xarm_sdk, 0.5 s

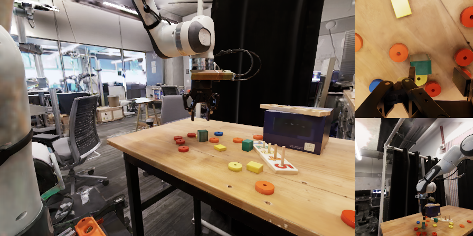R 547 137 93, -3 1 -100, -84 55 3, 52. Camera 65 -305 231, 63 75 -20, 76 -65 -3
arm.set_servo_cartesian([546.6, 136.9, 93.0, 178.5, -0.4, -123.2])
arm.set_gripper_position(531)

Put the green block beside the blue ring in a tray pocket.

arm.set_servo_cartesian([564.2, 141.9, 74.4, 179.9, -0.4, -118.9])
arm.set_gripper_position(534)
